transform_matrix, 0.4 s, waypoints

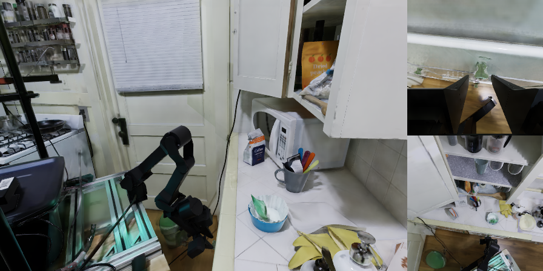R 199 -212 -131, 56 -34 -76, -52 -85 0, 41. Camera -73 -691 510, 45 82 -36, 87 -50 -4
matrix: 0.645 -0.523 0.556 0.199 -0.399 -0.852 -0.339 -0.212 0.651 -0.003 -0.759 -0.131; gripper: 0.041

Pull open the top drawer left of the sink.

matrix: 0.631 -0.520 0.575 0.206 -0.386 -0.854 -0.349 -0.220 0.673 -0.001 -0.740 -0.138; gripper: 0.036
